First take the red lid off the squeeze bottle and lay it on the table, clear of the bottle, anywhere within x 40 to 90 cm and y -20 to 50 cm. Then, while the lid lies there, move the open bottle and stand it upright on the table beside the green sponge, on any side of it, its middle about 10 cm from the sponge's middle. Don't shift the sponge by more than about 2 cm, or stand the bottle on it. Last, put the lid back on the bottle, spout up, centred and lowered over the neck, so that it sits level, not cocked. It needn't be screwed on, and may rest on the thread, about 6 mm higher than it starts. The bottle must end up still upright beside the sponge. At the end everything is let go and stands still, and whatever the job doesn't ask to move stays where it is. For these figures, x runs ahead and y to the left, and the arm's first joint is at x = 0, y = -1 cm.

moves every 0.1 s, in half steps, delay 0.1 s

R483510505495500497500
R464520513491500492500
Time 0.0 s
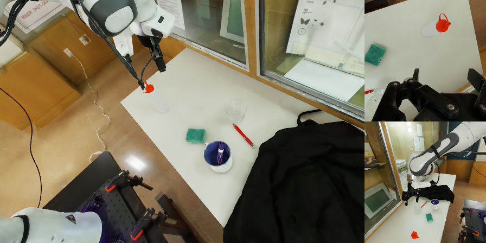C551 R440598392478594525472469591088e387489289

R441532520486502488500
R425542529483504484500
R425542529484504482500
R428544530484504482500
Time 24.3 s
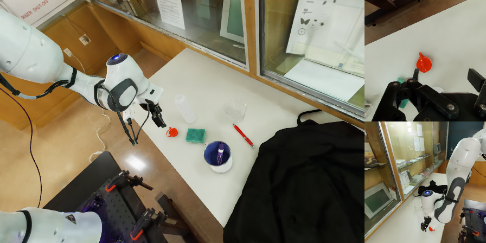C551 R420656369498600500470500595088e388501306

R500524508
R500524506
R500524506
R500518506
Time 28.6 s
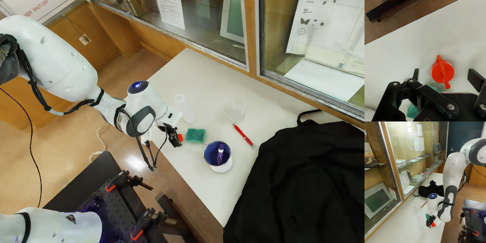C551 R432674353501600499472501596088e399511310

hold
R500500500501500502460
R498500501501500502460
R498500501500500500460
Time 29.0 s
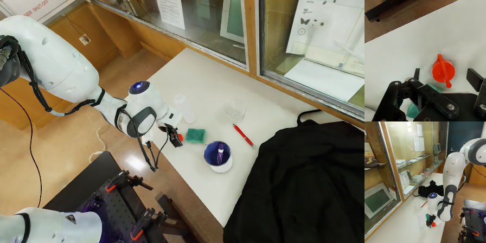C551 R432674353500600500471500596076e400511309

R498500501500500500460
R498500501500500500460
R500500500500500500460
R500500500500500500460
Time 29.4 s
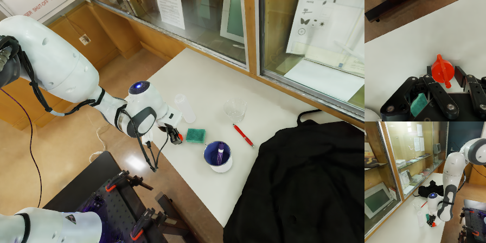C551 R432674353500600500471500596042e400511309

R500500500500500500460
R500478500500500500460
R500456500500500500460
R500414500
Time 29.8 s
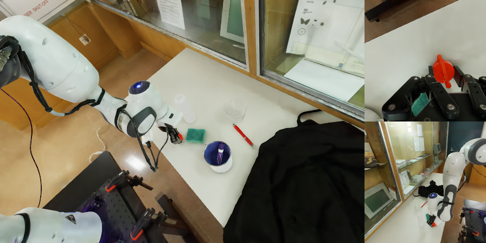C551 R432673353500600500471500596042e400509308

R497376497
R492346488
R486328481
R484322480
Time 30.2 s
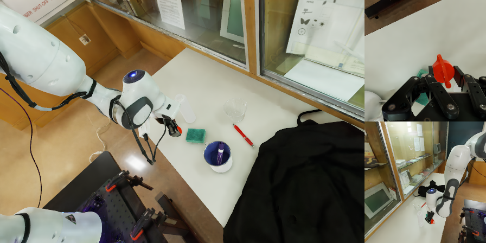C551 R435658356501600502471499596042e395501301

R484324480
R489332491
R495340504
R507376523
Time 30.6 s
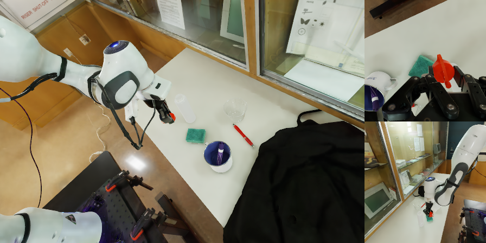C551 R436634358501600502471499596042e387490290

R517408543
R522438554
R525470561495502504490
R525492561495502504490
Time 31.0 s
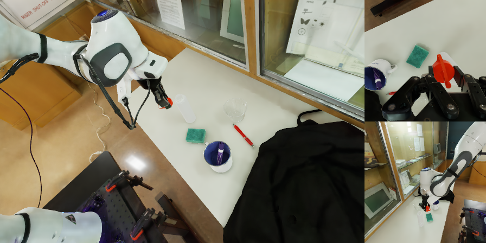C551 R441621365502600503470498595042e384487287

R524508558493502504490
R519514551493504504490
R515512542493504504490
R509514531495504504490
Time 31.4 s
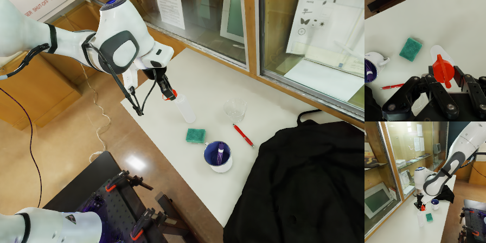C551 R445622373502600502469498595041e387490291

R504514522495504504490
R501514516495504504490
R498514513495504504490
R498512513495504504490
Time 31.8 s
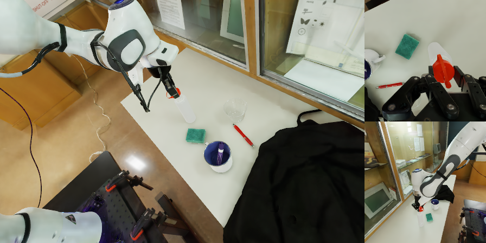C551 R447625376501600502469499595041e389493295

R497512511495504504490
R495508512495504504490
R494504508495504504490
R493500504497504503490
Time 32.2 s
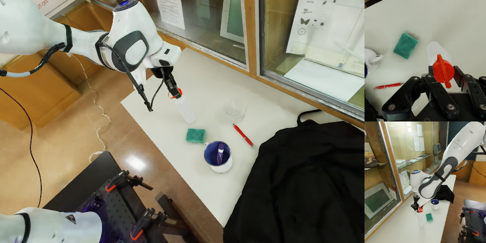C551 R447627377501600502469499595041e390495296

R492498502497504503490
R490496501497504503490
R492494500496504501490
R492496500496504501490
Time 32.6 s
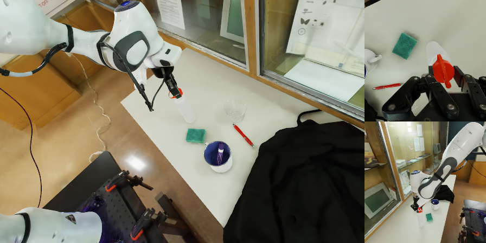C551 R447627378500600501470499595041e391495297

R494496500
R497498497
R503498495
R505500494
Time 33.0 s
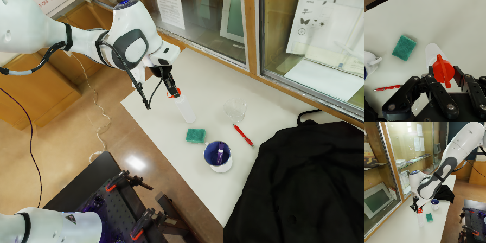C551 R446627378500600500471500596041e390495297

R503500495
hold
hold
hold
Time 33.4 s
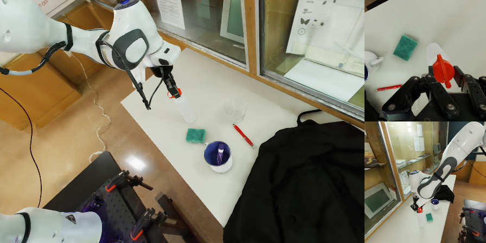C551 R446627378500600500471500596041e390495297

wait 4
R501510498
R504518499
R504524499
R504528499
R505528503
R506524507
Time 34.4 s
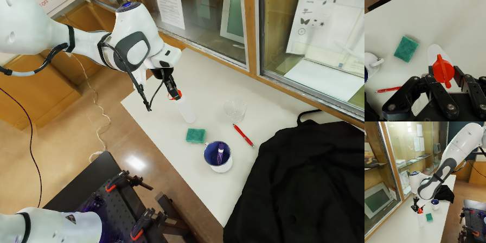C551 R446630377499600498471501596041e391496298

R507522508
R509522510
R510522512
R510518512
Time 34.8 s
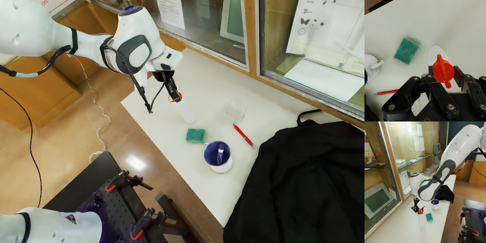C551 R446632376499600498471502596041e391497299

R510512512
R510508512
R510506512
R507506510
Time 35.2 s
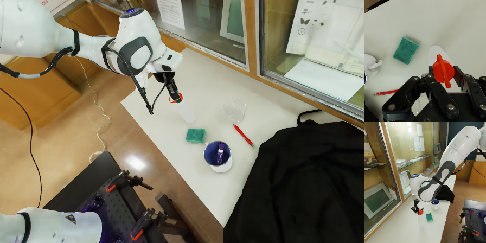C551 R446633377500600499471501596041e392497300

R504506505
R503504503
hold
hold
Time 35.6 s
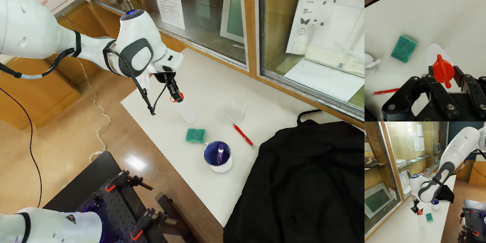C551 R447634378500600500471500596041e392498300

hold
hold
R500498500500500500540
R500498500500500500540
R500498500500500500540
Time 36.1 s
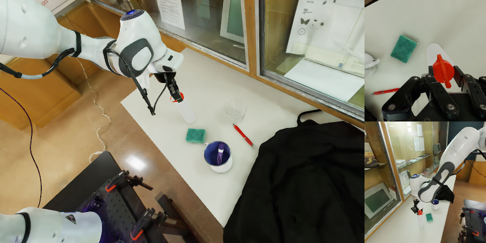C551 R447634378500600500471500596049e392498300

R500498500498500501540
R499482498498500501531
R499464498499500502522
R499434496499500502513
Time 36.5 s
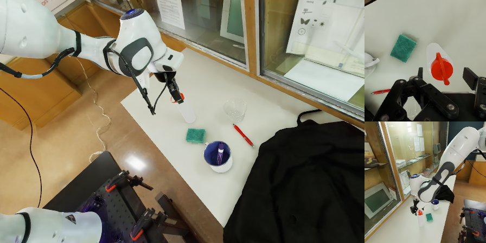C551 R447633379501600501471500596084e392497299

R495406491
R492392486
R489388483
R488420481
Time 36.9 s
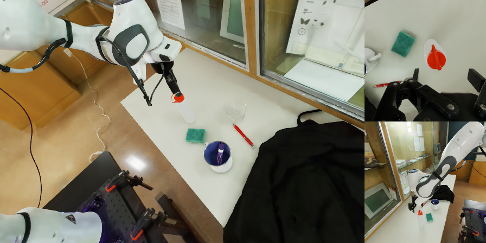C551 R448621380501600501471499596088e390494296

R488452481
R488480481
R488494481
R488498481
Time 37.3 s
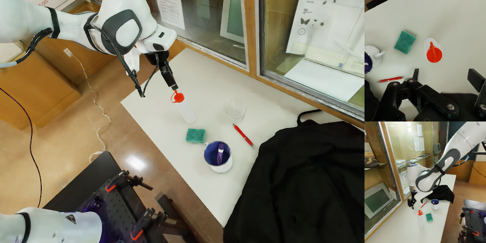C551 R448615380501600502471499596088e388492293

R489496483
R491496484
R494494487
R495494491
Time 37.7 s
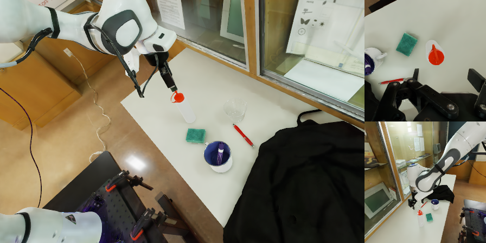C551 R447616378500600500471500596088e387492293

R496494495
R495496497
R498498499
hold
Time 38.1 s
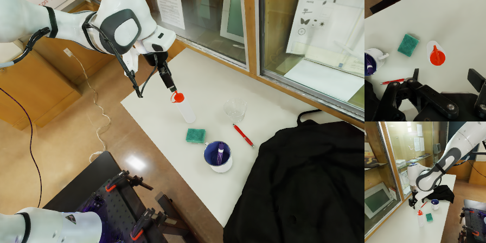C551 R447615377500600500472500596088e387491292

hold
hold
hold
hold
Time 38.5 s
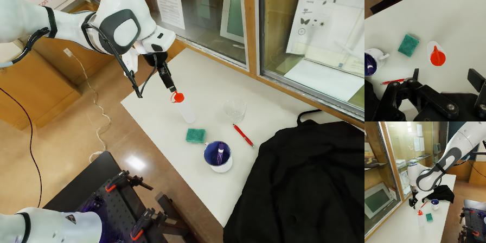C551 R447615377500600499471500596088e387491292

hold
hold
hold
hold
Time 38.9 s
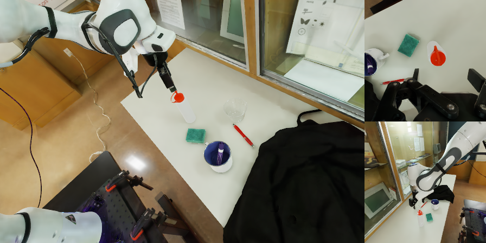C551 R447615377500600499471500596088e387491292

hold
hold
hold
hold
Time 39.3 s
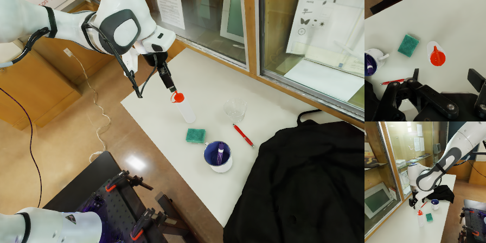C551 R447615377499600500471500596088e387491292

done
